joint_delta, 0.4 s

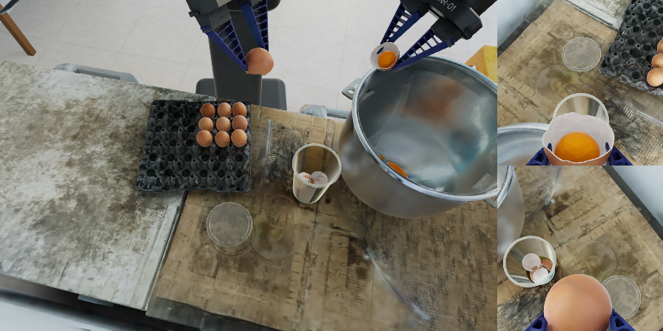R joints -109 -48 51 -89 -87 83 -63, 471 28 438, 48 42 -77, 70 -72 4, 38. L joints -55 88 -16 -92 121 79 130, 436 239 407, 34 -64 -69, -91 -42 -6, 37. Camera 820 17 783, -46 0 -89, 0 100 0

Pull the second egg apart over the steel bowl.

R411552534509564526488493 L422505499653497617571490
